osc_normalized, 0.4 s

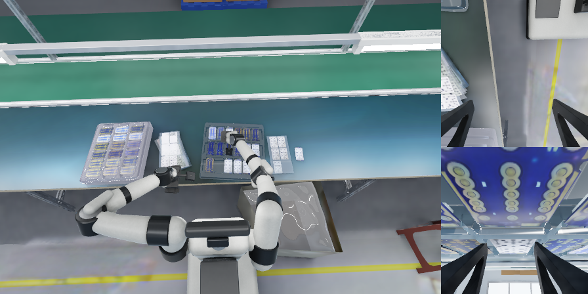R 650 -79 24, 59 -5 -81, 9 100 0, 52. L 300 215 153, -1 -2 -100, -100 1 1, 89. Camera -114 -9 1264, 48 -1 -87, -3 -100 -1

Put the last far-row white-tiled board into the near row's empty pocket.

[0.001, 0.003, -0.001, -0.003, 0.000, -0.002, -0.12, 0.000, 0.000, 0.000, 0.000, 0.000, 0.000, -0.98]
